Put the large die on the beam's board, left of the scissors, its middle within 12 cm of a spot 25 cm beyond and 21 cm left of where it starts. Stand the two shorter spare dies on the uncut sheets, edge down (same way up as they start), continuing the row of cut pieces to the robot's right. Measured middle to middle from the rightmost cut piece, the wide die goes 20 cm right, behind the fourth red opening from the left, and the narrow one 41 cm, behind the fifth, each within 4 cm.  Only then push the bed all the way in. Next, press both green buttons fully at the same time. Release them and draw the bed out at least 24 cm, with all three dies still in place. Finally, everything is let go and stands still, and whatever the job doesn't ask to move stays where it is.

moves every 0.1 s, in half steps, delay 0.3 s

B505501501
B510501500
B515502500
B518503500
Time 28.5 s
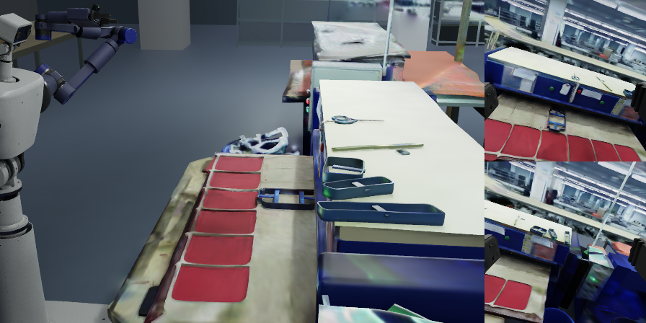C520 R341544597600499492492470405082e283595535 L373557824599500489489469406082e361580889 E500527

B519503500
B519503500
B518503500
B518503500
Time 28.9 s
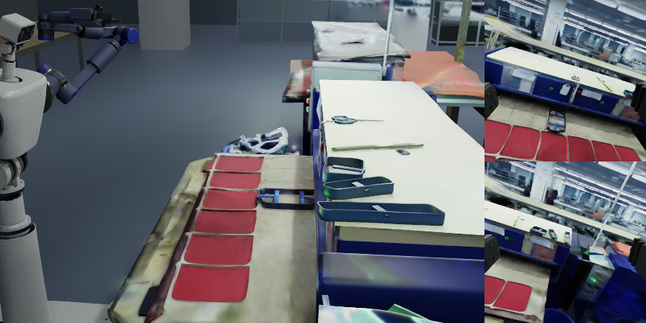C520 R344544597600499492492470405082e286595535 L376557824599500489489469406082e364580889 E500527

B518504500
B519504500
B519504500
B519503500
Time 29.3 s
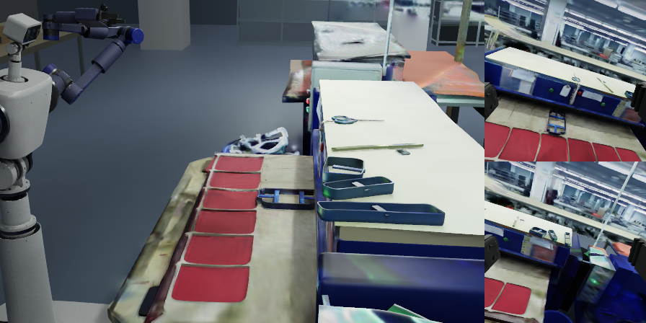C520 R348544597600500492492470405082e291595535 L381557824599500489489469406082e368580889 E500527

B519503500
B518503500
B518503500
B518504500
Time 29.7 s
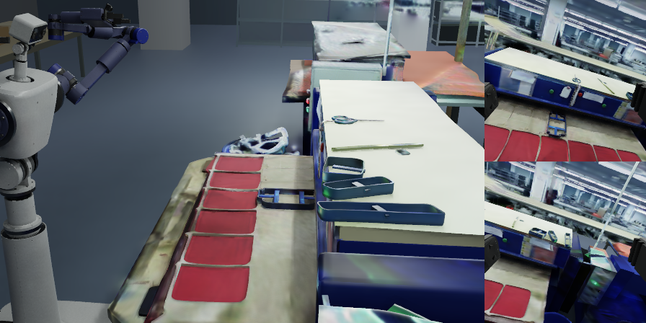C520 R353544597600500492492470405082e295595535 L386557824599500489489469406082e373580889 E500527

B519504500
B519504500
B519503500
B519503500
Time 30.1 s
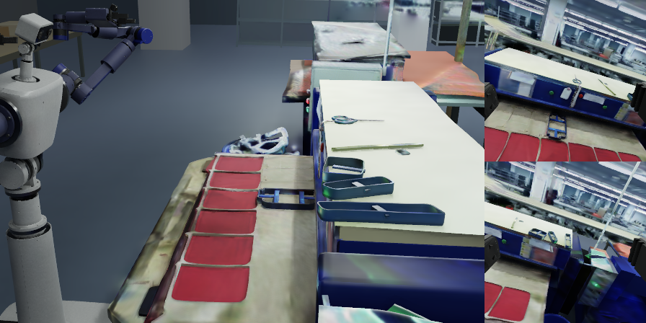C520 R359544598600500492492470405082e301595535 L391557824599500489489469406082e379580889 E500527

B519503500
B519503500
B519504500
B519504500
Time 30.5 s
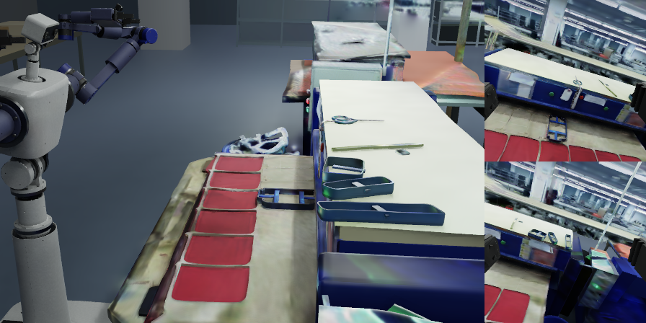C520 R364544598600500492492470405082e306595536 L396557824599500489489469406082e384580889 E500527

B518504500
B518503500
B518503500
B519503500
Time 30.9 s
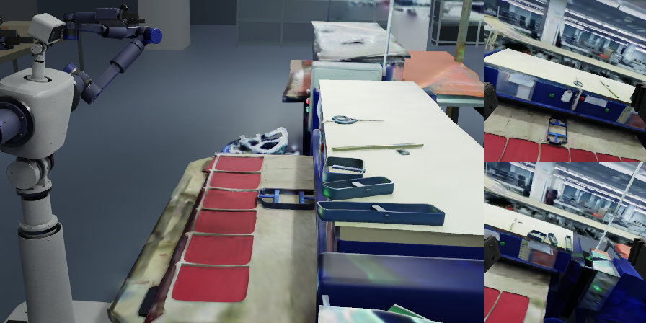C520 R369544598600500492492470405082e311595536 L401557824599500489489469406082e389580889 E500527

B519503500
B519504500
B519504500
B519504500
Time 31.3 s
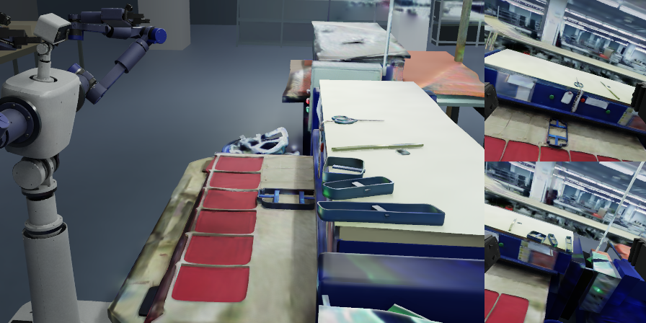C520 R373544598600500492492470405082e316595536 L406557824599500489489469406082e394580889 E500527

B519503500
B519503500
B518503500
B518503500
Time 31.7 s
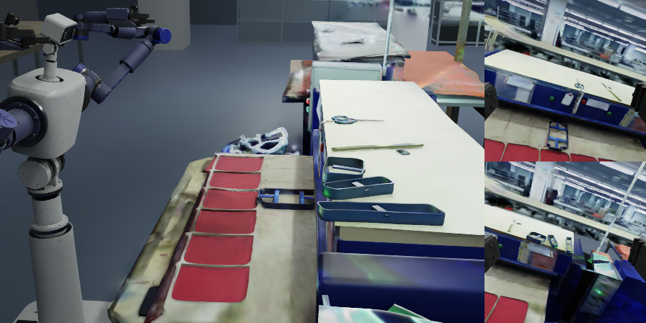C520 R379544598600500492492470405082e321595536 L411557825599500489489469406082e399580890 E500527

B518504500
B518504500
B519504500
B519503500
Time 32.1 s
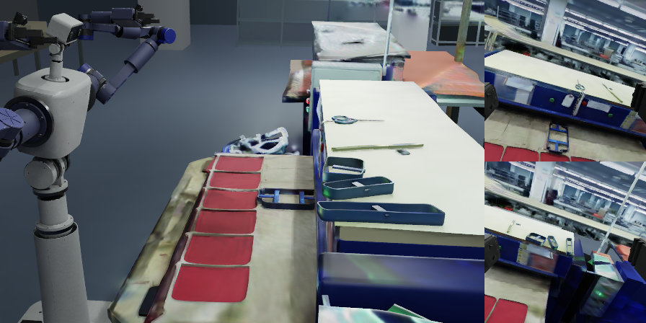C520 R383544598600500492492470405082e325595536 L415557825599500489489469406082e403580890 E500527

B519503500
B519503500
B519503500
B519504500
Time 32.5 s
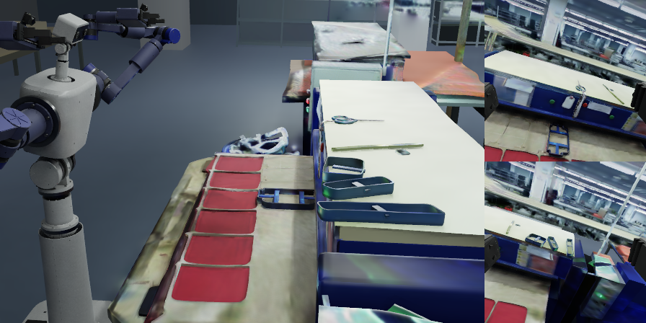C520 R388544598600500492492470405082e331595536 L421557825599500489489469406082e409580890 E500527

B519504500
B518504500
B518503500
B518503500
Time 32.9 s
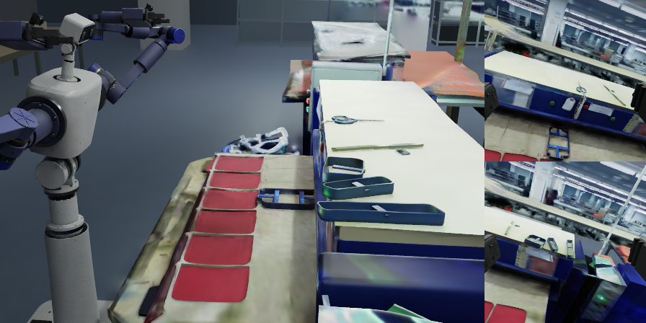C520 R393544598600500492492470405082e335595536 L425557825599500489489469406082e413580890 E500527

B519503500
B519503500
B519504500
B519504500
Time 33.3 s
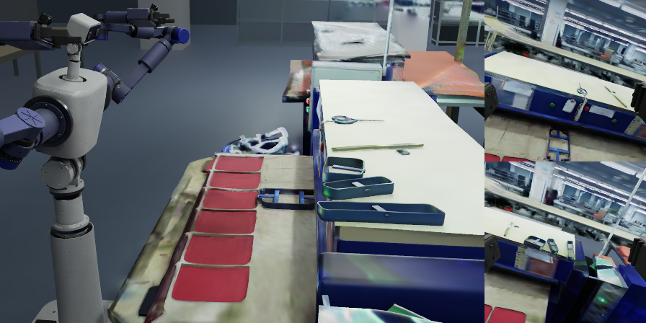C520 R398544599600500492492470405082e340595537 L430557825599500489489469406082e418580890 E500527

B519504500
B519503500
B519503500
B518503500
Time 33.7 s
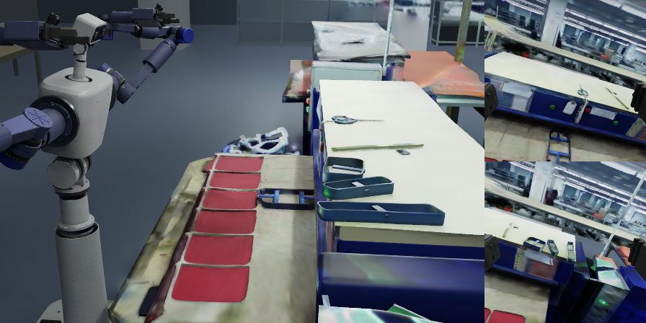C520 R403544599600500492492470405082e346595537 L436557825599500489489469406082e423580890 E500527

B518503500
B518504500
B519504500
B519504500
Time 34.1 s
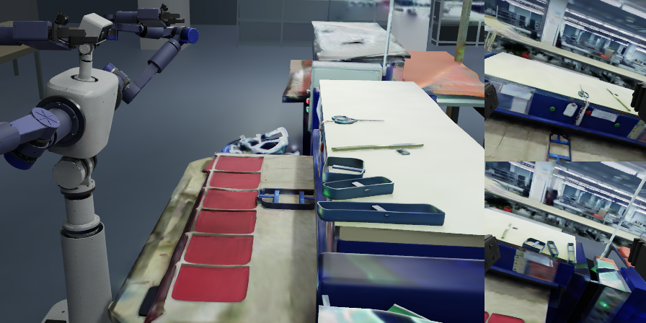C520 R408544599600500492492470405082e351595537 L441557825599500489489469406082e428580890 E500527

B519503500
B519503500
B519503500
B519503500
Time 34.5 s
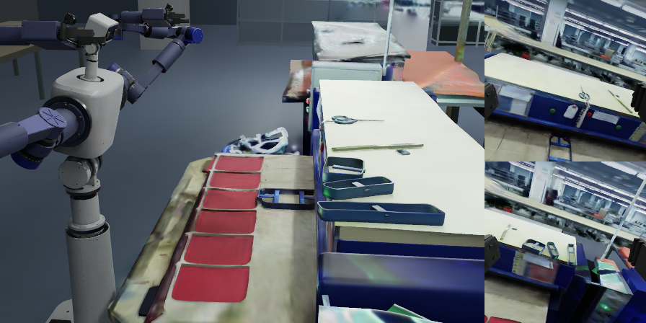C520 R413544599600500492492470405082e355595537 L445557825599500489489469406082e433580891 E500527

B518504500
B518504500
B518504500
B519503500
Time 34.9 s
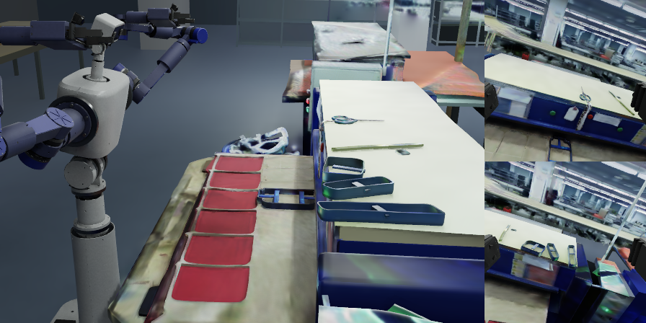C520 R418544599600500492492470405082e360595537 L450557825599500489489469406082e438580891 E500527

B519503500
B519503500
B519503500
B519504500
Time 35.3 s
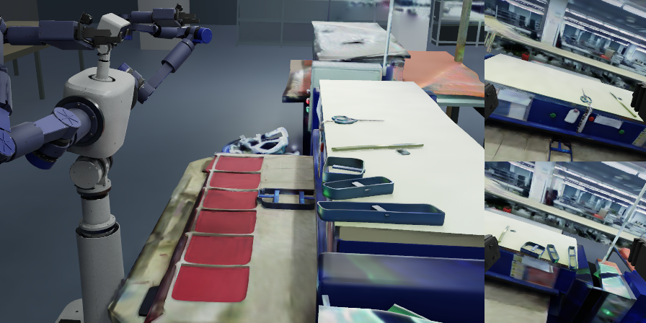C520 R423544599600500492492470405082e365595537 L455557826599500489489469406082e443580891 E500527

B519504500
B518504500
B518503500
B518503500
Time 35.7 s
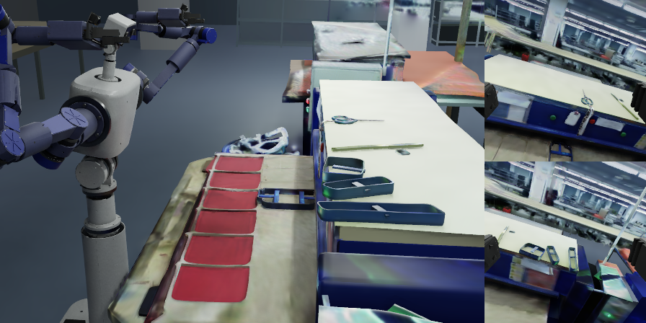C520 R428544599600500492492470405082e370595537 L460557826599500489489469406082e448580891 E500527

B519503500
B514503500
B509502500
hold
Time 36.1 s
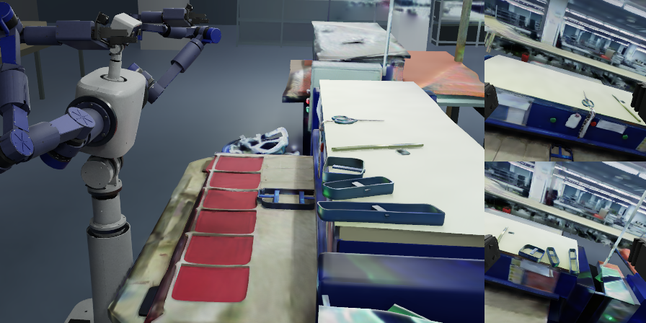C520 R433544600600500492492470405082e375595538 L465557826599500489489469406082e453580891 E500527

hold
hold
hold
E485606
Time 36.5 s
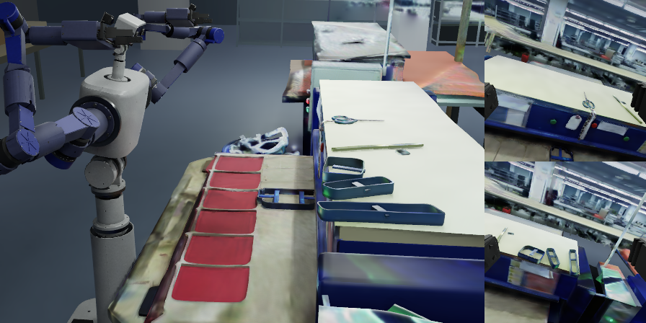C520 R435544600600500492492470405082e378595538 L468557826599500489489469406082e456580891 E500529

E485606
E494559
E499513
hold
hold
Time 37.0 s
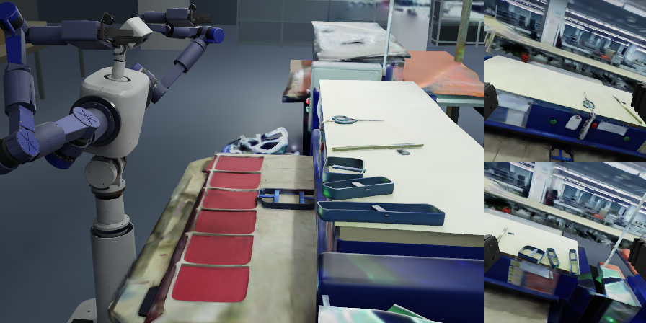C520 R435544600600500492492470405082e378595538 L468557826599500489489469406082e456580891 E497545

R512508500500500502500 L511514494503500504500
R527516502503500504500 L524528486503500508500
R545528503505502507500 L545552477506500515500e488528526
R559538505506504511500e492504499 L560570468509502519500e487538530
R574546505506504513493e490502500 L568580469507500521500
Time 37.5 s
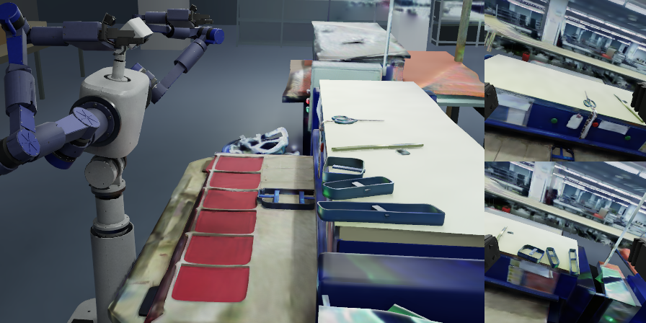C520 R437545600600500492492470405082e378596538 L469559825599502489490470405082e456582892 E497548

R582550506506504513493 L575588462510500525500
R586554505506504515494 L577592460512502524500
R588556505506504515500 L575592460510504525500e523544494
R588556505508504515495 L571594463510502523500e523546494
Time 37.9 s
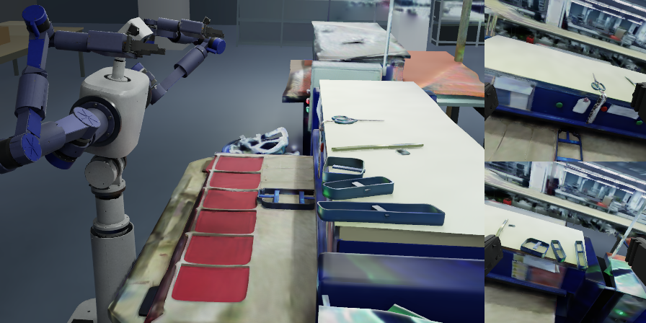C520 R452554601599509490493474404077e379596537 L482574819598517489494474404082e457589894 E497548

R586556505509504517500 L569596463509502521500
R586556505507506517495 L565600464509504521500
R585556503506506515500 L563600464509504521500
R587556503506506515500 L560604467509502519494
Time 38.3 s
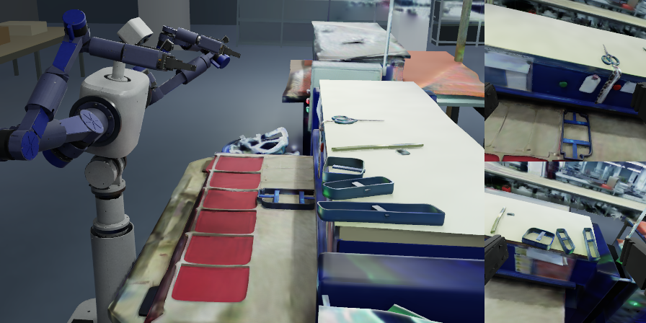C520 R471565602597521488493479402071e378592539 L499594810593535490496481402082e463599892 E497548

R588556505506506515500 L556606467507502517494
R586558507506506515494 L552608468506504515494
R586558507506506515494 L548610470508502513495e520564483
R588558505506506515494 L544614473506502511493e517566481
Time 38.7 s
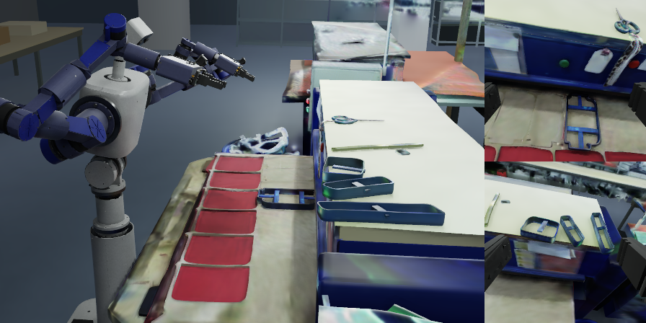C520 R490577604594532486490484402067e379580544 L512616803587548490496487401079e468609889 E497548

R588558505508506515500 L540616472506504511495
R586558507508506515495 L536616474505502509493
R586558507507506517500 L533616477505502507494
R586558507506506515495 L529620477505502505491
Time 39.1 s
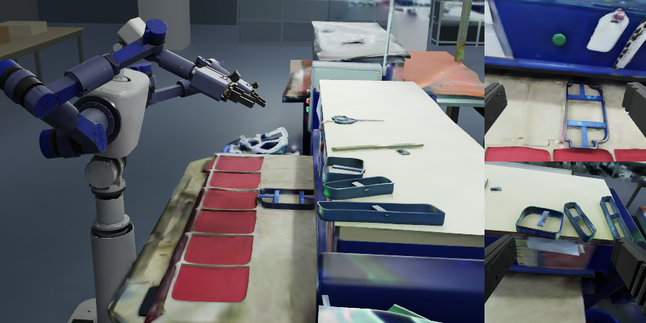C520 R509589605589543484487489401060e389569551 L523639795582557490495491401071e472621885 E497548

R586558507508506515500 L527620478505502503493
R586558507508506515500 L525620478505502503491
R586558507508506515500 L523620480503502504493
R586558507508508515494 L521620481503502504490
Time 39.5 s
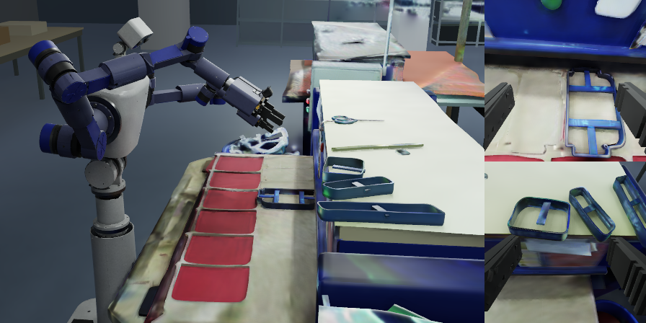C520 R528601606582554483483494402053e404563559 L530664791579560492493495400061e473633883 E497548

R586558507508508515494 L523620480505502503492
R576552506506506513495 L521612481505502503492
R566546506506506511500 L519604481503500504494
R548534507505504509500 L514578486503500504495
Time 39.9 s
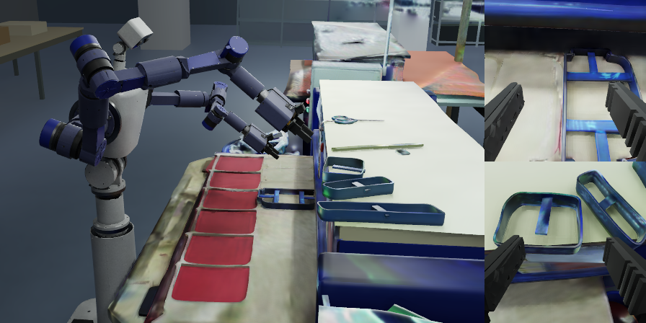C520 R547612606575564482478499403049e421563568 L536690786578562492492497400049e473644879 E497548

R533524505503502506500 L508552489
R516512502 L503524493
R502504502 L500506498
hold
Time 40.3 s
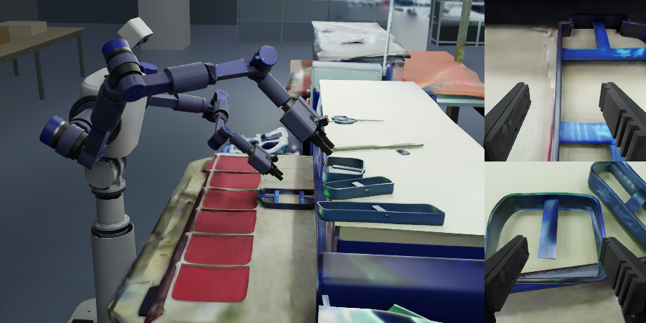C520 R559621607569570482474501403045e434566575 L540710783576564494492500400042e474652874 E497548

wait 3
R513514506 L513514506
R526528510 L526528510
R530538512 L530534510
R532542509 L530536508
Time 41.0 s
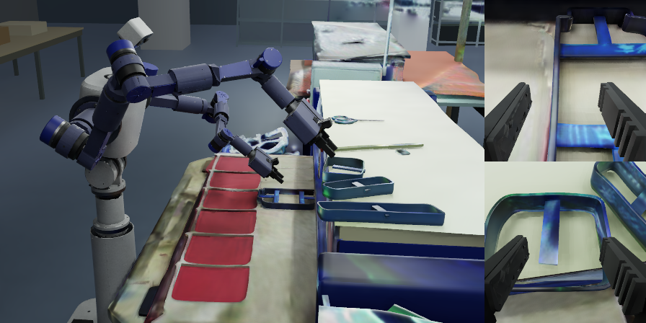C520 R561622608569570482474501403045e437568576 L541712783576564493492500400041e474653873 E497548

R525536502 L523532505
R518530499 L516526502
R516526498 L514522500
R512524496 L512522498
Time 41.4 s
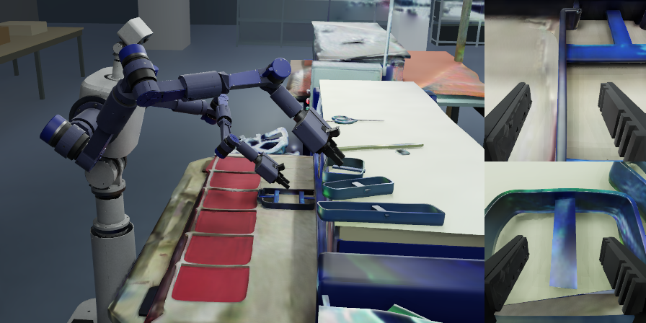C520 R567629610569570483475501403045e442571579 L547719784576564493492499400041e473654873 E497548

R506512497500500500460 L506512499500500500460
R502504500500500500460 L500502500500500500460
R500500500500500500469 L500500500500500500473
R500500500500500500481 L500500500500500500490
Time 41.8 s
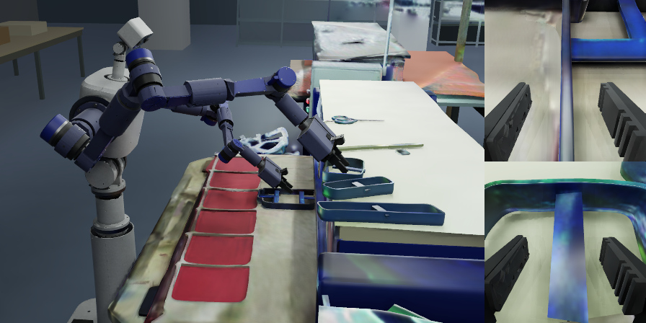C520 R570634610569570483475501403045e444573580 L550723784576564493492499400041e473656872 E497548

R500502500500500500481
R500500500500500500481
hold
R500488500 L500488500
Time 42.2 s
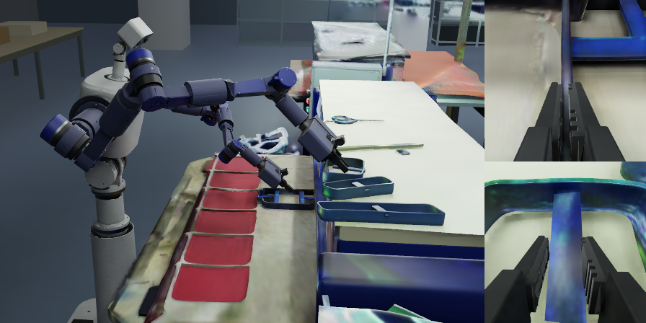C520 R570634609569570483475501403019e444573580 L550724784576564493492500400003e473656872 E497548

R500476500 L500476500
R500470500 L502468500
R502466500 L502464500
R500464502 L502464500
R500468502 L502466500
R500482500 L502480500
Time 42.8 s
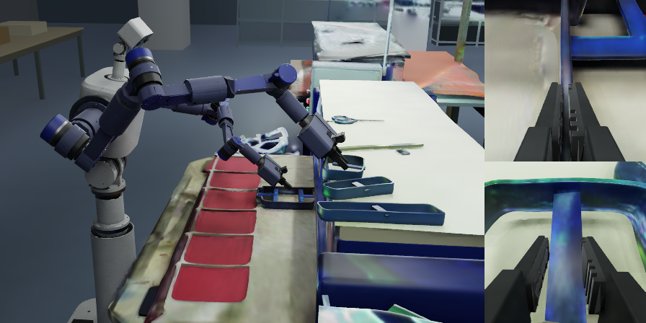C520 R570631609568571482474501403019e444573580 L549720784575565493491500400003e474654872 E497548

R500494500 L502494500
hold
hold
hold
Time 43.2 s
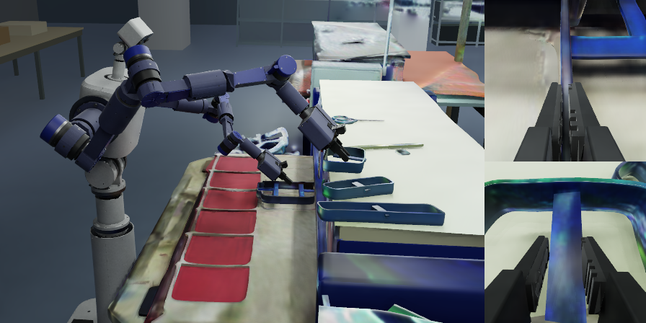C520 R570626609568571482474501403019e444571581 L549715784576565493491500400003e475652873 E497548

R488496512 L481492507
R473492524 L462488516
R452486542500498500490 L434478529
R436482557 L411470538
R425478566500496500490 L420442543
R418474572 L436414546
